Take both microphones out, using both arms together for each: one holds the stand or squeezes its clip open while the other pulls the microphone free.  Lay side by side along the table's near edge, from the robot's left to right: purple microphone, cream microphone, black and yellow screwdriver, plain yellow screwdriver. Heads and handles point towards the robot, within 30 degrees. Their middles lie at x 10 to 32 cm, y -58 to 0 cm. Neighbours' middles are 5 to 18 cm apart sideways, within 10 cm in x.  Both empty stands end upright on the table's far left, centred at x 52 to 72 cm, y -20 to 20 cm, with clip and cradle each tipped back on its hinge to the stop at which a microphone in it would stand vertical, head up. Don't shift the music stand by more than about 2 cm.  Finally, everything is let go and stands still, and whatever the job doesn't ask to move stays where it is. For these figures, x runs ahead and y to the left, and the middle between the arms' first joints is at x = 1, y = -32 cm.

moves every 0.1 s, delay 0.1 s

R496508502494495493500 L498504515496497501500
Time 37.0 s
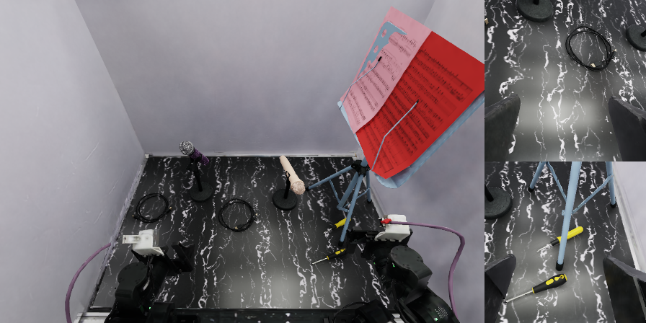C547 R594658329510522597599491492090 L454663320516525596595469493090

R493515504488490486500 L497507530492493502500
R489526506481482478492 L496512548489489504493
R488532506476477471492 L495512561490484505493
R487532505474472469489 L493507566496480508491
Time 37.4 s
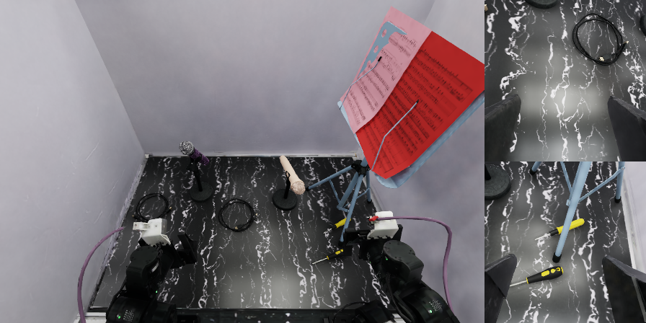C547 R593664330505534594598478502085 L455669328512539591596472499087

R486528503474468469494 L494501568501478509495
R488525503475466471490 L497494569507477511493
R490525502476464472494 L498487571511476511495
R492526501476462473490 L501480574516476512492
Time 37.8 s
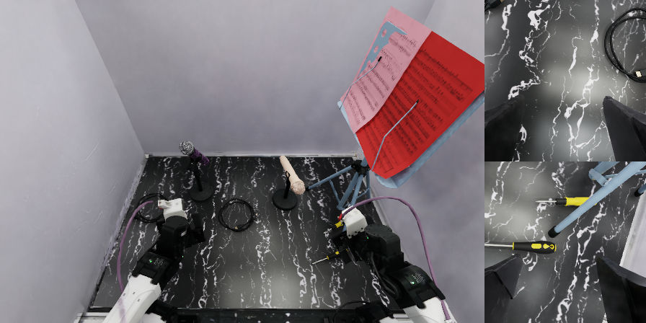C547 R590677331494564577580457542072 L455682347489554583598490519077

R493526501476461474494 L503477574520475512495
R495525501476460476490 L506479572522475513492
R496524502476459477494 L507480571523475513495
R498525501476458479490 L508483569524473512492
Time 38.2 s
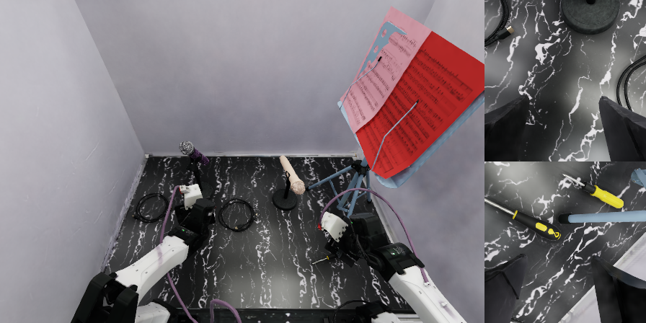C547 R590687331490585552547458578062 L459688366465546582593507536069

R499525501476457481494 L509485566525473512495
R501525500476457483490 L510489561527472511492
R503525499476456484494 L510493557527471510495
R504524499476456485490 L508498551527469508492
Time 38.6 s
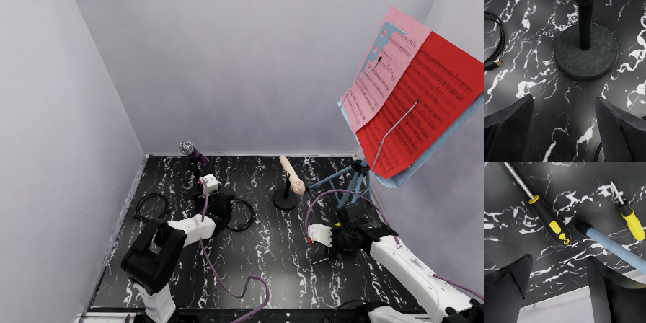C547 R590697331492596525511476596053 L463693383446529579584512553062

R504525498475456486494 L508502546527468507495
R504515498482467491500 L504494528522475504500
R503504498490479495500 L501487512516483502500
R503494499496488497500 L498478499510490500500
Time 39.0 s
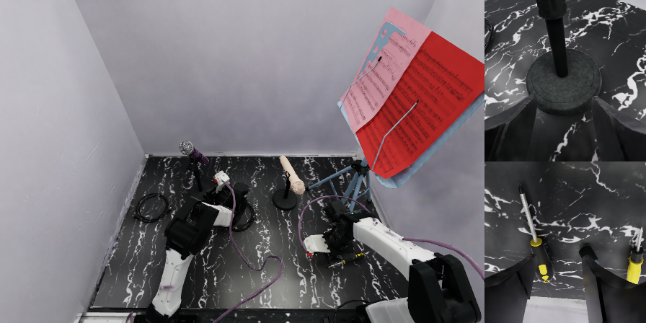C547 R591706332498600501475499597045 L465700397427510567568508573056

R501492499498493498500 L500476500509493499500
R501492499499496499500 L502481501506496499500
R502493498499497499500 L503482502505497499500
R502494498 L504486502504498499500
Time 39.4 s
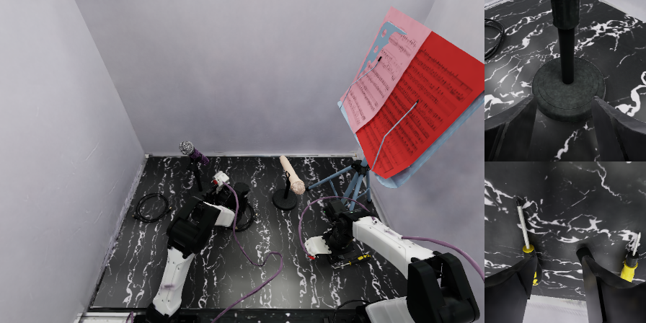C547 R591705332499600499469500595045 L464697397423506563563503577056

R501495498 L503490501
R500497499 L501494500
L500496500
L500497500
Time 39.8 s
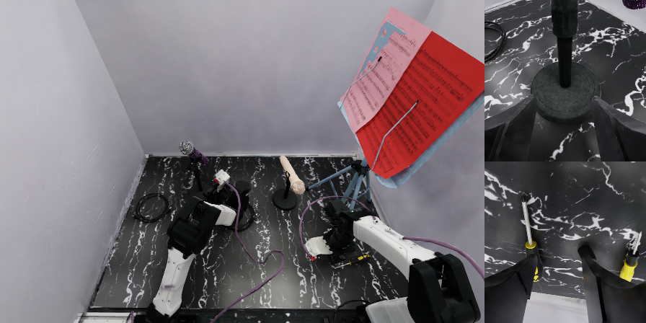C547 R591704332500600499467501594045 L465695397422505562562501578056

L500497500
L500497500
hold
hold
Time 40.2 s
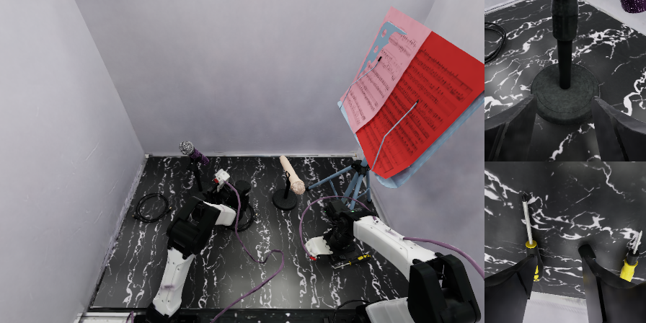C547 R591704332500600499467501594045 L465694397422504562562500578056

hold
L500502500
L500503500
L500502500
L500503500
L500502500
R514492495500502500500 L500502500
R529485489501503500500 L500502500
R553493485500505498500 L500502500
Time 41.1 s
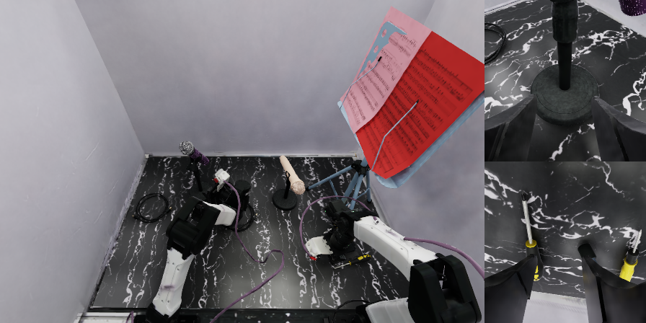C547 R592703332499600500468500595045 L465694397422504562562500578056

R569507482498505495500
R552517482494502495500
R527519484492497496500
R505512493495493498500
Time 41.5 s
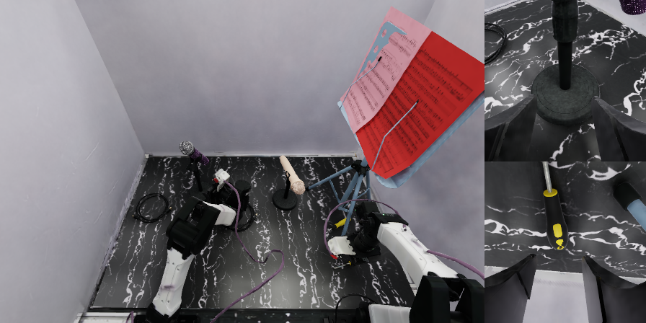C547 R612701328504600502480499598045 L465694397422505562562501578056

R499510495496494500500
R499511494496496500500
R498511493495497500500
R499509493496498500500
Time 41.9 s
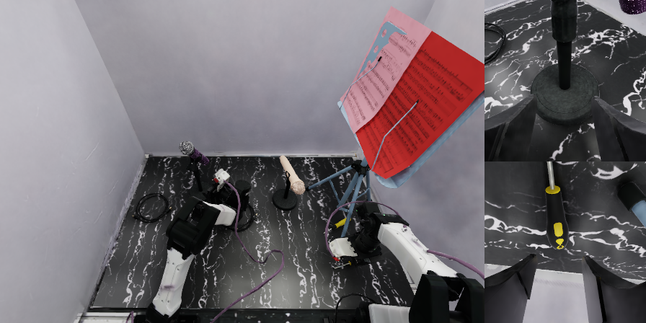C547 R611703328503600501476500597045 L465694398422505562563501578056

R499506495497498500500
R500502498
hold
hold
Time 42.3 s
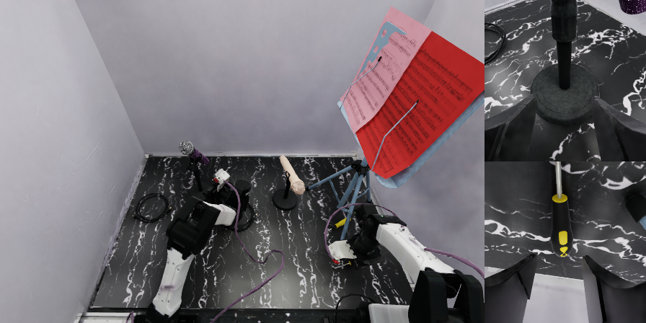C547 R611704327503600499474502597045 L465694398422505562563501578056

hold
R501511500 L489503508499500500494
R501521500 L479506516499500500494
R501529500 L471507524500500500489
R502530503 L465508528500500500493
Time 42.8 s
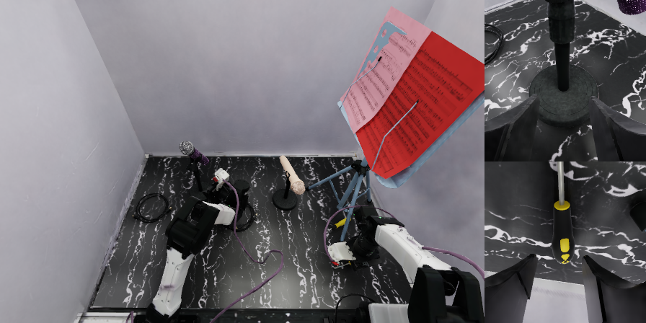C547 R611708326503600497474504596045 L463694399423505563563501577050

R502524507503501500500 L470509528500500500488
R503520508504501500500 L477508526500502500492
R502512508504501500500 L489504519501502500494
R502506507503501500500 L496504513
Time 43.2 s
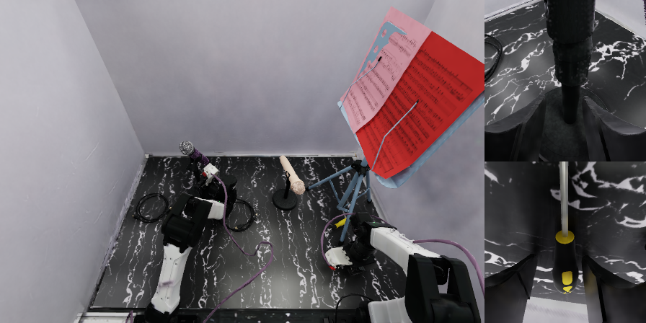C547 R611716326503600496474504596045 L453696406422506562562502578037

R501504504502501500460 L501504508
R501504502501501500460 L500504506
R501504500501501500468 L500504505501501500463
R501504498500501501474 L500504505501500500463
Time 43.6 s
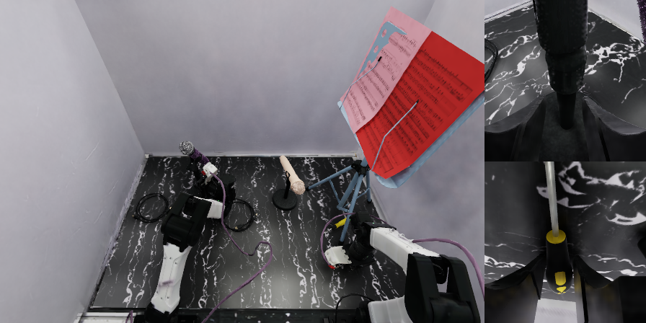C547 R612716327504600499474502596027 L453696407422506563563501578024

R500504497499501501474 L500504504501500500477
R500505497499501501474 L499504503501500500485
R499494497499502501490 L499504501501500500485
R497484496499504501490 L499504501500500500485
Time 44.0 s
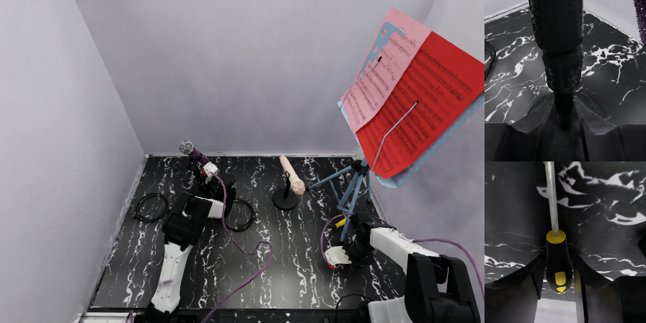C547 R612716327504600499474502596027 L453696408422505563563501578017

R486479494500515502490 L499481500
R476474493501526502490 L499458500
R466473494502536502490 L499458500
R461476492502543503490 L499460499
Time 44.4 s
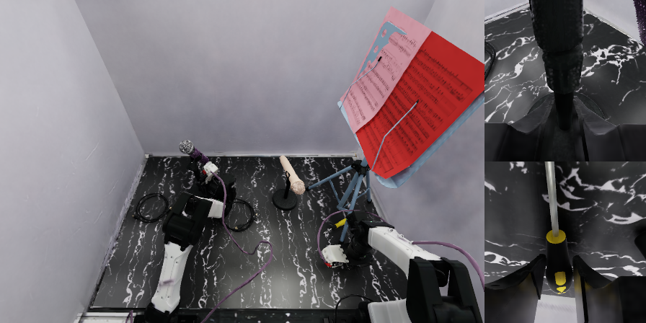C547 R608713326504600498483503598027 L453696408422506563563503578017

R473483492501536503490 L500462499503499499490
R484488494501526503490 L500462499505499498490
R494491497501517503490 L500462499506499498490
R496491500501511503490 L499463499506499498490
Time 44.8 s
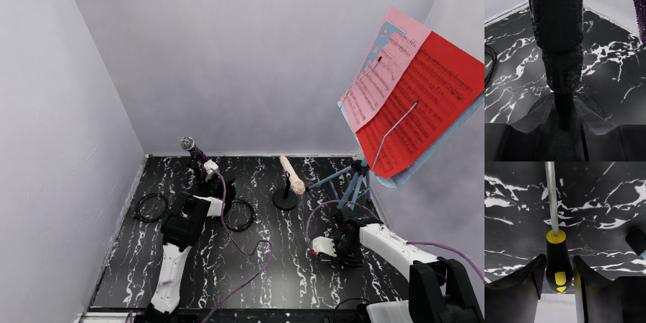C547 R600710323504600497508503600027 L453695408423508564564507576017

R497491502502507503490 L499464499507498498490
R497491504502505503490 L500465500509498497490
R497492504502504502490 L500468501509498497490
R498494503502502502490 L500476501508498497490
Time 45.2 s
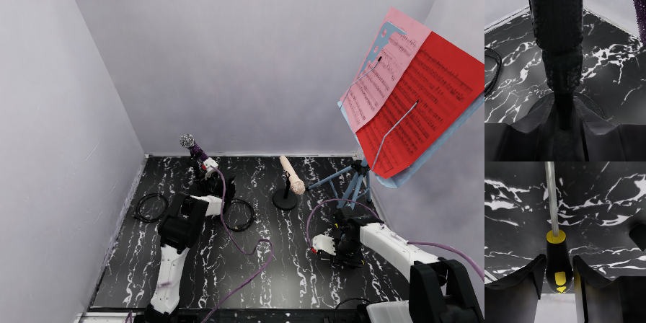C547 R599709323502600497514503599027 L453691408423508564564507576017

R500497501 L500486501506498498490
L500495501504499499490
hold
L501502501
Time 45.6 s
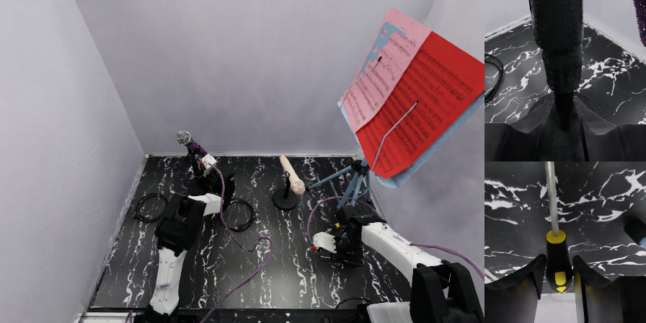C547 R599707323501600498517502599027 L453685408423506563563501577017

L501504501
L501505500
L500506500
L500507500
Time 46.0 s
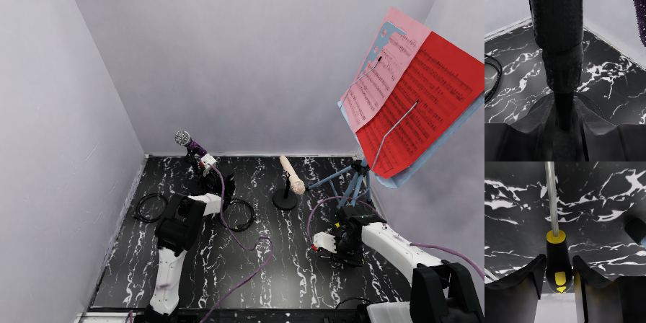C547 R599707323501600498517502599027 L453684408422505563563499578017

L500507500
L500507500
L501507500
R490499498500509500490 L498501499497510500490
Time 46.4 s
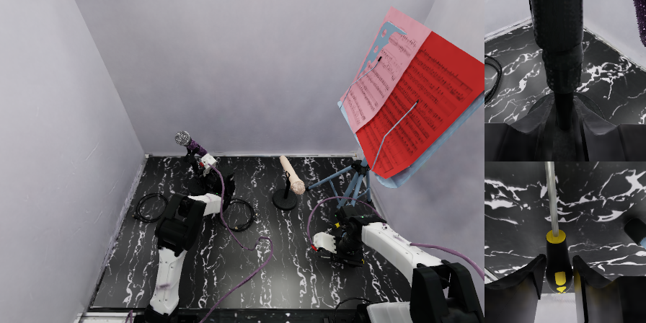C547 R599707323501600498516502599027 L453684408422505563563499578017

R480497496499518500490 L496495498496520500490
R465495493499531501490 L495488493496532500490
R455493490498541501490 L495473491499538499490
R449495485497549501490 L502459490505543496490
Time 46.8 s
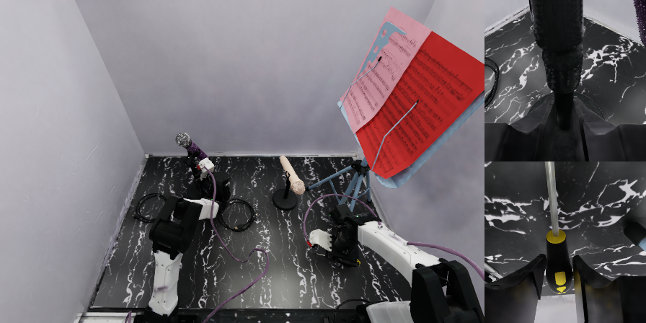C547 R593706323500600499529501596027 L450689405434511574575508566017

R447497482496553501490 L512454491509546495490
R446500481496556500490 L523460485510549495490
R445501481496557500490 L530468480510550496490
R444504482497558499490 L535474473509551497490
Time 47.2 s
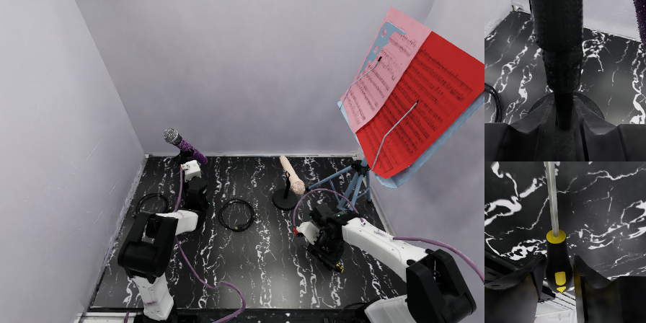C547 R577705319499600498566503576027 L448681398465514593594503535017

R443506484497558498490 L538475467510552497490
R445511487498556498490 L541474461511552497490
R446514490499553498490 L544473455512553497490
R460519495500542498490 L546476450512553497490
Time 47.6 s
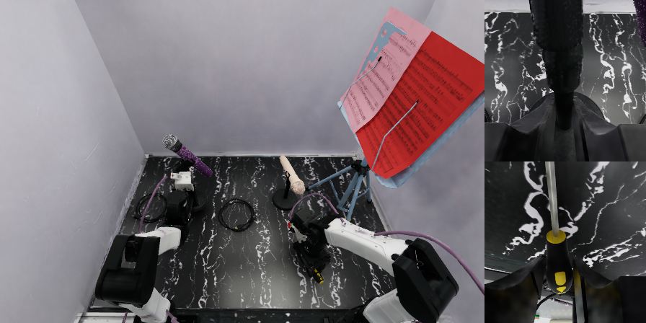C547 R560707312500600494595502532027 L452683385510517598599498490017

R471522499501531499490 L547480444511554498490
R482525503502520500490 L545486439510554499490
R489527503502512500490 L543492434508555499490
R495523499501507500490 L540499432507555499490
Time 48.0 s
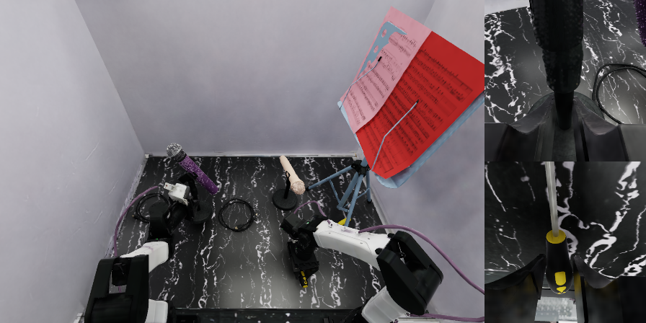C547 R553712313499600495599501510027 L458681372545513588589495455017

R499517497500504499490 L536508429505556498490
R499510496500502499520 L531520436503551498490
R500507496500502499520 L527530442502545496490
R501507495499502498519 L522540456500534496490
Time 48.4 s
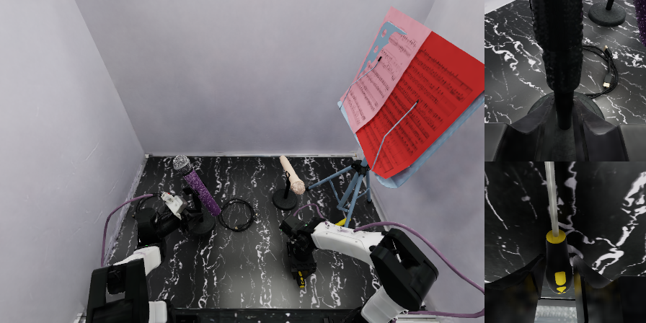C547 R552715313498600496600502507044 L464683357580508560560501420017

R501506495 L518545465497524495490
R501493496 L514531473499516495490
R501478497499500499500 L511514479501512496490
R492464502499496506500 L509501482503511496490
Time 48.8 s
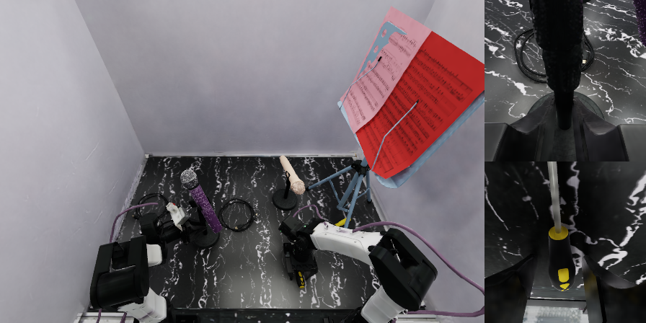C547 R552715312499600495600501505045 L466694353586509550551496414017

R481450508500492513500 L509498483502510496490
R462445517502485526505 L509499483500510496490
R451446520503480534505 L509502482498510495490
R443449525504477539507 L508504482496509495490
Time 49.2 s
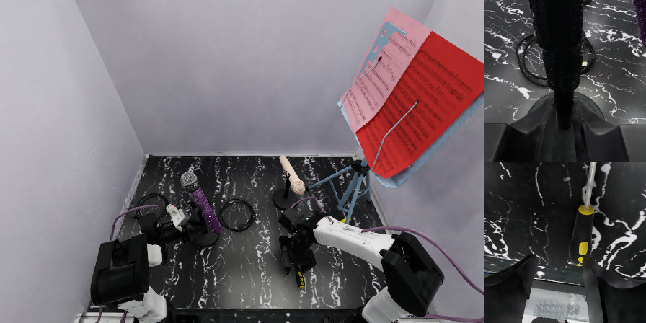C547 R543703316483598495597518515050 L466693352587507548548501412017

R437450530506476542500 L507504484496507496490
R430448537510477545506 L505502488496505497490
R426449542512478546500 L504501493497504498490
R426448544513479546506 L502501496498502499490
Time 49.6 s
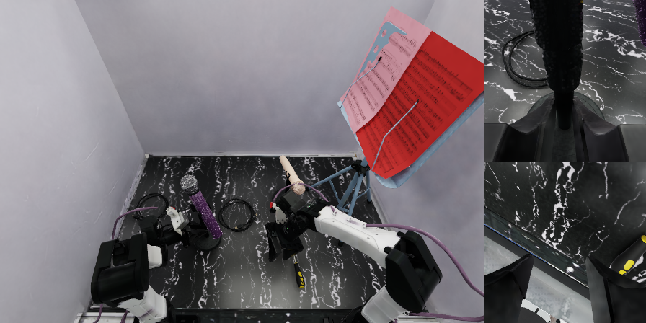C547 R528692323453588493583546530055 L468694349590505544544499410017

R426445546515479547500 L501501498
R427440547517479548506
R429436547518479548500
R432431546519478549507
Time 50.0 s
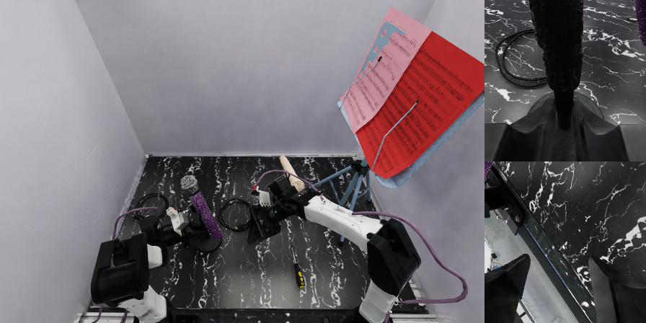C547 R506681336422561489550572548062 L468694348591505542542496409017

R434428545521477549504 L499499502
R440427540522475549507 L499498502
R445427534523474548500 L499498502
R453429524526472545507 L499498502
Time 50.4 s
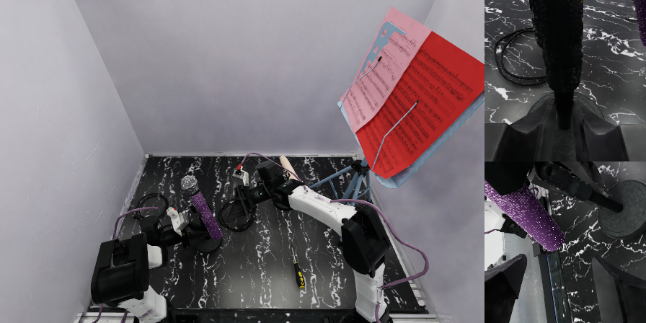C547 R488669348407532481513577563068 L468694348591505542542496409017

R460432514528471543500 L499498502
R477446504523477531500 L499498502
R491460496518484521500 L499498502
R501472491512491511500 L499498502
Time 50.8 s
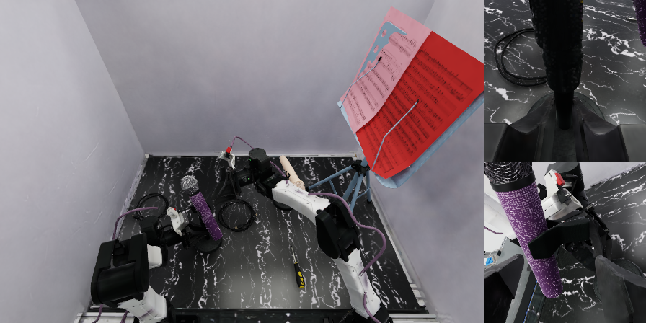C547 R476657356407503463472561574073 L468694348591505542542496409017

R502476494509495508500 L499499502
R501481497507497506500 L499499502
R500482499507498505500
R500484500506499505500
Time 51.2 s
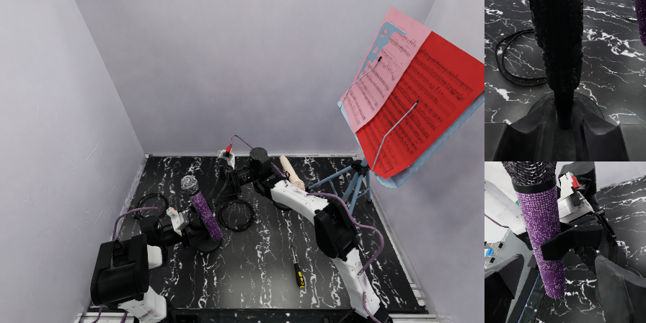C547 R476654355409501459466557575073 L468694348591505542542497409017

R500489500504500503500
R500496500
hold
hold
